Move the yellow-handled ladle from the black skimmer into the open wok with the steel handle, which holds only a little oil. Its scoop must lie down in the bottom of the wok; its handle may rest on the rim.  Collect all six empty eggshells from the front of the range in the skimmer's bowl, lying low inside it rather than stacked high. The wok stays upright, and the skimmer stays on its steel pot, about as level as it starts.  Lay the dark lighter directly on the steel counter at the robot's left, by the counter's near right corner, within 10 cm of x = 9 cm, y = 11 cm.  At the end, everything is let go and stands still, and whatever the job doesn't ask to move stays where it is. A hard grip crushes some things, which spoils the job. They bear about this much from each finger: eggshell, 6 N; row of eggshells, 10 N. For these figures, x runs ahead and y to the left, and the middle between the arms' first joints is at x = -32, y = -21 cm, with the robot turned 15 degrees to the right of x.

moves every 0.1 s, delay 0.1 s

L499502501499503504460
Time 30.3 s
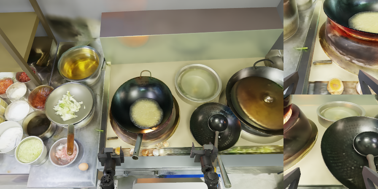C560 R573802345499536593600500501089e570792186 L452808342500540592600500501089e457791184

R502502500 L499505502498505507460
R502502500 L496509504496510513460
R501502500 L495512507495513517479
R501502499 L493512509495516520494
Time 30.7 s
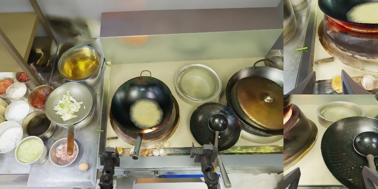C560 R573802345499536593600500501089e570792186 L452811342503544590599512491035e449791185

R501502499 L492510509496514518500
L494508507497511514500
L494509507496511515500
L494511507495514518500
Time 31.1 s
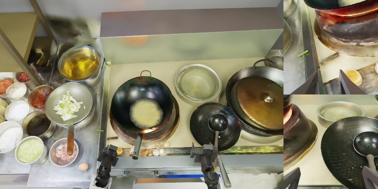C560 R573802345499536593600500501089e570792186 L449815345508550586590533473032e428789191

L495513508494516520500
L490512510494517522500e441483533
L490512512494517523500e443481538
L492512512494518523500e446479541
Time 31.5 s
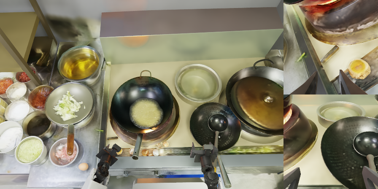C560 R573802345499536593600500501089e570792186 L448820347511559580573550453032e410785200

L492511513493518524500e449478546
L491510514492518524500e453477550
L494506517491518523500e459477555
L496503520491517522500e467479557
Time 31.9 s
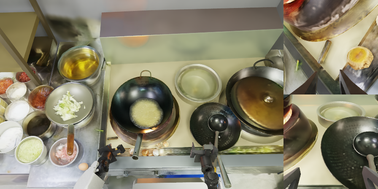C560 R573802345499536593600500501089e570792186 L448826349511571569543560432032e394778214

L498501523490517521500e475481561
L500501524488518521500e481482564
L500501526486519521500e486483567
L498499529484521521500e491484571
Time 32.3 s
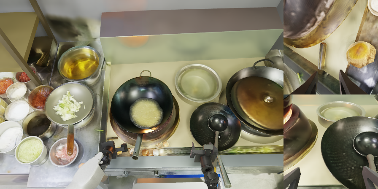C560 R573802345499536593600500501089e570792186 L449829353508581558517556419032e386773230

L498498528485519519500e496486565
L496497526486517518500e499488559
L495495522490512514500e500490544
L495494517494508509500e500493530
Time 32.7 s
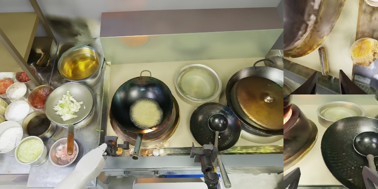C560 R573802345499536593600500501089e570792186 L450831357503589545495546411032e385770244

L496493513499503504500e500496516
L498495507
hold
L501502499
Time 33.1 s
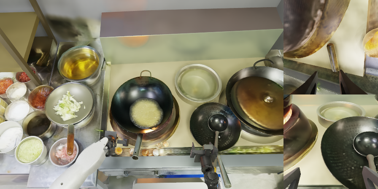C560 R573802345499536593600500501089e570792186 L448828362501590543488543411032e384769250

hold
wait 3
L499508503497501500500
L497515506494502501500
L495520509492503501500
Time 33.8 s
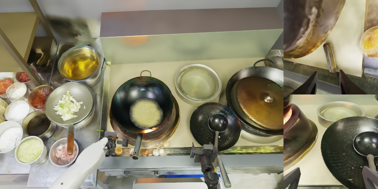C560 R573802345499536593600500501089e570792186 L447832361500592540488540409032e385769251

L499516515493503500500
L500516514493502500500
L500516512493502500500
L502510508495502500500
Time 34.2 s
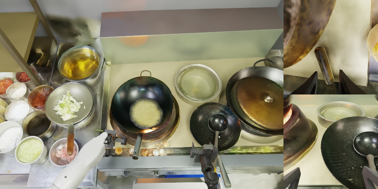C560 R573802345499536593600500501089e570792186 L444840364500596529484529406032e388771257

L503503506
L502501504499501500495
L502503503498501500495
L502503503499500499492
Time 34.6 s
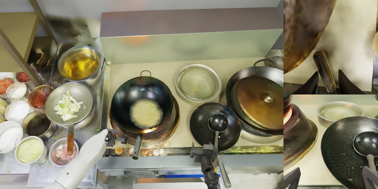C560 R573802345499536593600500501089e570792186 L445842365500597524483524404029e390771259

L502502504501500499492
L502501503501500500492
L502500501500501500492
L502496499502500500492
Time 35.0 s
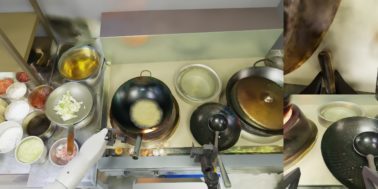C560 R573802345499536593600500501089e570792186 L445842367500597524483524404017e391772260

L502492497503499499494
L503482493507498499495
L502473490510497499495
L498481493507498500506
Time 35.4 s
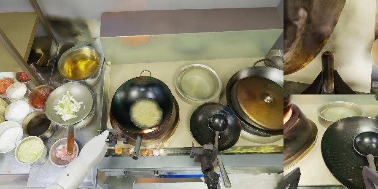C560 R573802345499536593600500501089e570792186 L448838365502595531485531406016e390771258

L497495496
L496500500
L499500501
hold
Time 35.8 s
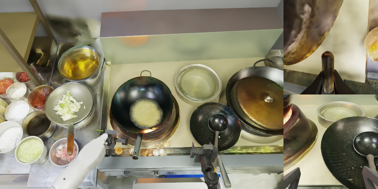C560 R573802345499536593600500501089e570792186 L446835363501594535486534407016e386770254

hold
L500495491503499504500
L501491480505498507500
L502485461506497509500
L495482449506496511500
L486482445502497506500
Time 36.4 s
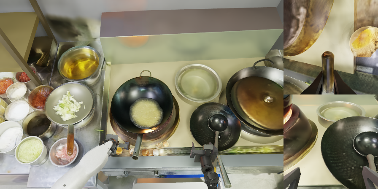C560 R573802345499536593600500501089e570792186 L447830355489590543486541410016e383767249

L480483446499498501500e474478459
L469489446496498499500e473472452
L466493439494498496500e469461447
L462500426491499492500e462445442
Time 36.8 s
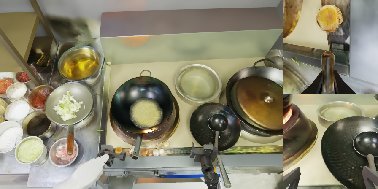C560 R573802345499536593600500501089e570792186 L441823339486589543488542410016e374759238

L453504418489499491500e457427440
L443508419487499489500e454413445
L435513418485500487500e452398452
L432522422481500485500e456400462
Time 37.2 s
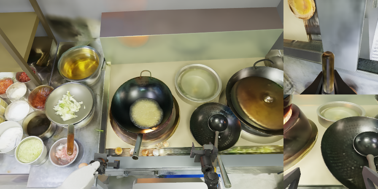C560 R573802345499536593600500501089e570792186 L434825327490592538492537407016e369751227

L429529427478501483500e460404471
L435532435478501483500e466417478
L442534443479501484500e473432484
L451529452482501486500e478443489
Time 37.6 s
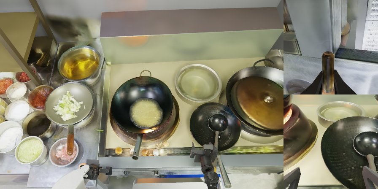C560 R573802345499536593600500501089e570792186 L425829317496596529493529404016e364741221

L462523462485500488500e483454493
L472517471489500491514e488466496
L481512480493500494513e492477498
L489508488496500498508e496488499
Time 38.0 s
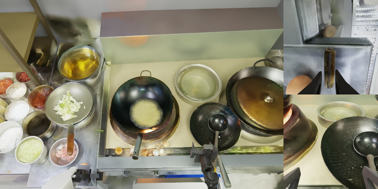C560 R573802345499536593600500501089e570792186 L415835309506598518496518402024e360731219

L497504493
hold
hold
hold
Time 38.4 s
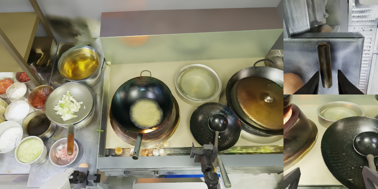C560 R573802345499536593600500501089e571792186 L414836306507599515496515401027e359729218

hold
R502500502499494497460 L500492500500500499500
R504500503498489494460 L500484500501499498500
R507500504498485491473 L496483497500497496500
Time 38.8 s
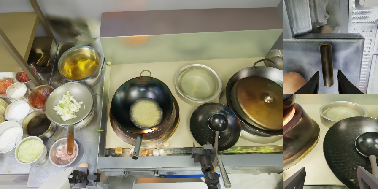C560 R572802345495536593600499506063e574792187 L414834308509598516497516401027e358727219

R509498505498486491493 L497493491498498497500
R507499505498485491500 L496494488496497495500e500493487
R505498504498486492500 L498498489497498497500
R507499504498485492500 L490489487492493492500
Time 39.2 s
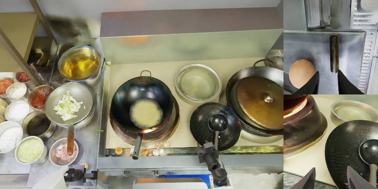C560 R574803346480541589596489527045e593790190 L412828308512598517500517401027e357721218

R507499505498485492500 L492491488492494493500e511520467
R508499505498484491500 L484483488490490490500e516529458
R507498505499485491500 L488488491493491492500e516530464
R508498506499484490500 L487486494495491492500e517527466
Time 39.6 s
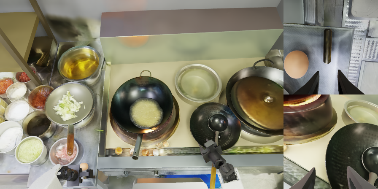C560 R576803347466547581586480548045e611786196 L409823305519598508508507401027e360726209

R507500505498485491500 L493494494497495495500
R509499506498484490500 L492491495497494495500
R508499505499485491500 L494493497498496497500e515523483
R508499505499483491500 L496497500e517528484
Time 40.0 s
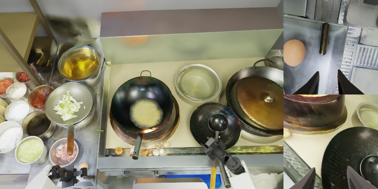C560 R579804349455554571570472565045e627779204 L405819303526597505516500401027e364733200

R507500504499485492500 L502503499
R509500505499483490500 L502500500
R508500504499485491500 Le513521494
R510501505498482490500 Le516525492
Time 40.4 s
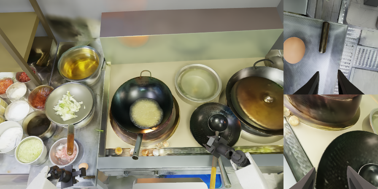C560 R581805349446561558550467580045e640772213 L405819302526596504518500402027e369740196

R508500505499486492500 L502500503
R512499508499481489500 L502501499
R510499507499477488500 L499501498e513518496
R511500507499481489500 Le516523495
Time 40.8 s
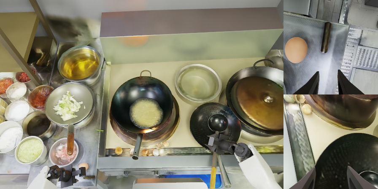C560 R582807349441569541523466591045e649764224 L405819302527596505518500402027e372745195

R514495511501484490500 L502500502
R510497507500486492500
R508500505499484492500
R508499505499486493500 Le514518497
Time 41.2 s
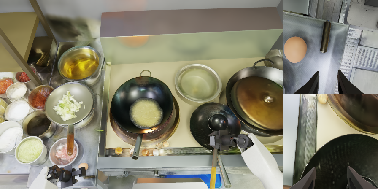C560 R586807351442577526496466594045e654758235 L405819302527596506519500402027e375750193

R509498508499485492500 Le515521497
R509497508500486492500 L502500502
R510496510501484491500
R508498506500486493500
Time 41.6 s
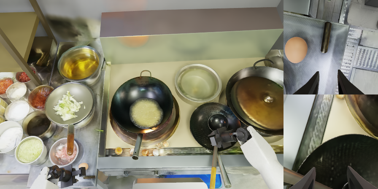C560 R589809352447584511471470591045e654756244 L405819303527596506519501402027e379754192

R508499507499483492500 Le509512499
R507499506499486493500 Le510513499
R508499510500480490500 L502500502
R509502508498473487500
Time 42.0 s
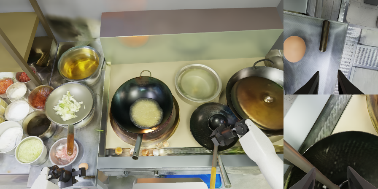C560 R593810352457590497448477582045e653756252 L405819302527596505518500402027e380756192

R511504510498469485500
R511502512498467485500e492491540
R510502513498468486500e495486539
R515502511497466484500e495485537
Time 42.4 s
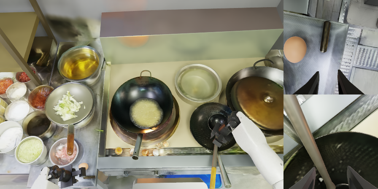C560 R596814353477595481418492557045e649756263 L405819302527596505518500402027e380756192

R517501512498470485500e497485532
R513499513499475487500e498485527 Le504505500
R506496511501486493500e499490517 Le504505500
R501493509502495498500
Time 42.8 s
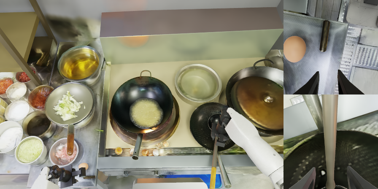C560 R600816355501596473404508527045e648752272 L405819302526596505518500402027e381757192

R501495504
hold
hold
hold
